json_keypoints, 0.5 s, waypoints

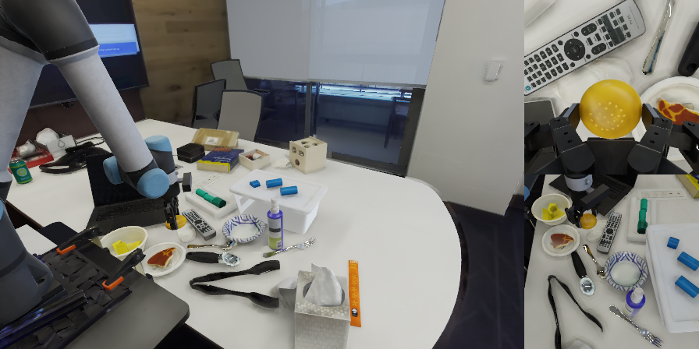R 449 36 79, 0 -1 -100, -74 -68 0, 69. Camera -47 -660 653, 74 49 -46, 53 -85 -4
{"arm": {"points": [449.0, 36.5, 199.3, 482.0, 66.0, 79.2, 416.2, 5.7, 79.5]}}

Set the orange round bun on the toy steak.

{"arm": {"points": [338.1, -8.1, 175.0, 360.3, 2.6, 55.0, 315.4, -18.5, 55.0]}}
